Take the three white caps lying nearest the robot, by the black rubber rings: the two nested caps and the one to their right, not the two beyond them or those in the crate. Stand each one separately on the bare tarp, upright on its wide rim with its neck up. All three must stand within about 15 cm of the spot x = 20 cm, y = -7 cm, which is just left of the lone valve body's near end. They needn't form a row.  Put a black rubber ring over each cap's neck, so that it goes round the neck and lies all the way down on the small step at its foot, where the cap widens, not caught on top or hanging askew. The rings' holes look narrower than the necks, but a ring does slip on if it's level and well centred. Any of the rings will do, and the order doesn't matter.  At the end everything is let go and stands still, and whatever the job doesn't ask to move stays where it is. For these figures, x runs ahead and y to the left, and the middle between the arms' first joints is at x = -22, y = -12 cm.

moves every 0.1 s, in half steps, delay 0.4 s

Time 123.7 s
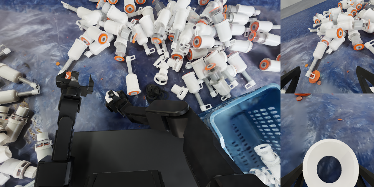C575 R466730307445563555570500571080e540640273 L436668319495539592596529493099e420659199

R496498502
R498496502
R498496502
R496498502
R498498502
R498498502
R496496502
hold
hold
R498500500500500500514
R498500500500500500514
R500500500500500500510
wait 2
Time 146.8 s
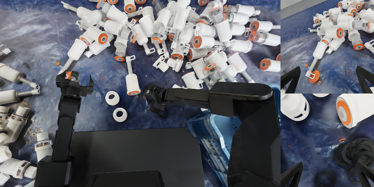C575 R524714297459591505531508595094e593610281 L436668319495539592596529493099e420659199

R573498529495516482500
R586496540495518478500
R568494535499514484500
R567498533499512484500
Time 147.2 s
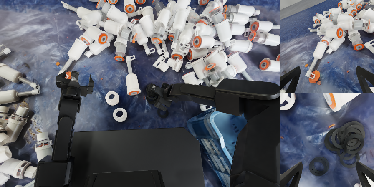C575 R535713301469595504539509592094e596607281 L436668319495539592596529493099e420659199

R575500527495514482500
R587500534495516480500
R573498531499514484500
R565500527499512486500
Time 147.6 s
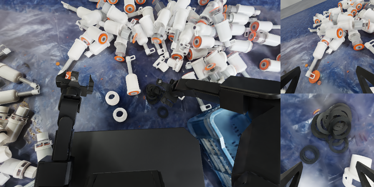C575 R546713306481598503547507588094e597604281 L436668319495539592596529493099e420659199

R555502519497512486500
R553500520499510486500
R541498518498508490500
R535498516498508492500
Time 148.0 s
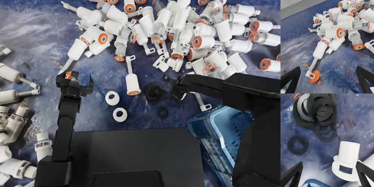C575 R557713310491600501554504584094e598603281 L436668319495539592596529493099e420659199

R529498513498506494500
R526498511498504494500
R523498513500504494500
R521498513500506494500
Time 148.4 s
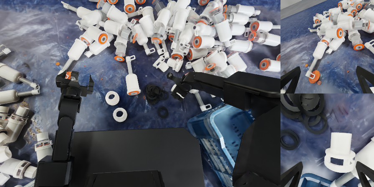C575 R565714313498600499558502581094e598602281 L436668319495539592596529493099e420659199

R520498511498506494500
R516498509
R512498509
R506498506
